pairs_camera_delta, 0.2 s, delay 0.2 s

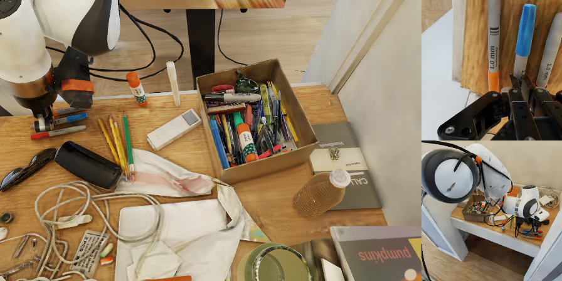R -386 -47 620, -31 40 86, 26 91 -33, 10. Camera 553, 0 -45 -89

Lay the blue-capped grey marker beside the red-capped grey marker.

position x=+0 y=+0 z=+1 rotation rx=+0.1 ry=-0.2 rz=+0.1 grip=-7
